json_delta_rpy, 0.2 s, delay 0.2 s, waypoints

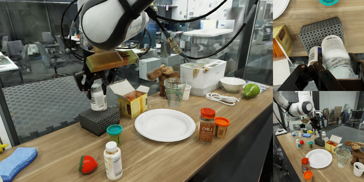R 768 116 149, 28 -7 -96, 21 98 -1, 47. Camera 289 432 376, 63 -68 -37, -74 -67 -4

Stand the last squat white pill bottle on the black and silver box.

{"arm": {"position": {"x": 7.7, "y": 0.5, "z": -1.1}, "rotation": {"roll": 1.4, "pitch": 1.4, "yaw": -1.4}, "grip": 0.08}}
